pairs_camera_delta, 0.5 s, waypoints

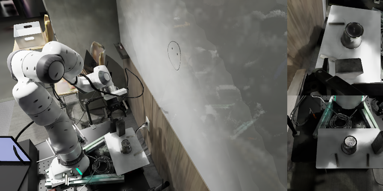R -152 152 1182, 34 94 8, -82 34 -45, 89. Camera 1107, 0 -74 -67

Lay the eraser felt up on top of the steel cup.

position x=+4 y=+37 z=+46 rotation rx=+0.3 ry=-1.2 rz=-1.7
